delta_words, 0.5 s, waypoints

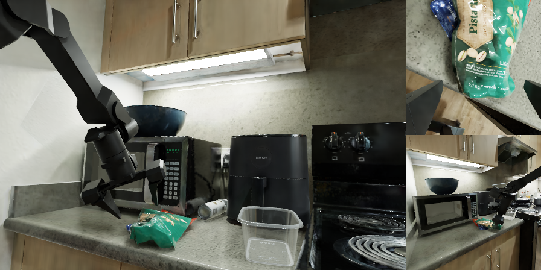R -152 114 589, 31 87 39, 94 -35 2, 86. Camera 200, 0 -11 99, 100 -3 0

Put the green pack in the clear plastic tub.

R right 18 down 47 away 20 tipleft 1
